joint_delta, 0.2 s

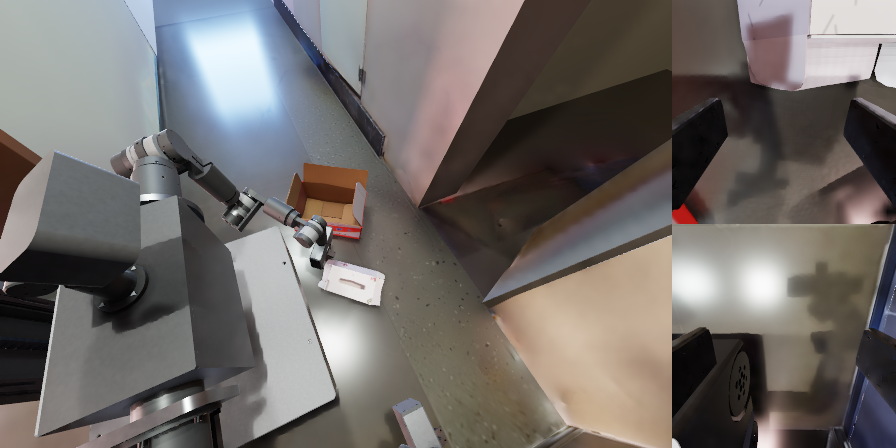R joints 146 -72 60 104 57 -137 -127, 341 -400 359, 0 0 -100, -2 -100 0, 86. L joints -103 -93 146 -79 -11 88 -15, 345 191 62, -1 -3 -100, -64 -77 3, 70. Camera 245 -207 1072, 19 46 -87, 92 -39 -1

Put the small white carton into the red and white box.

L498497497529500477506499
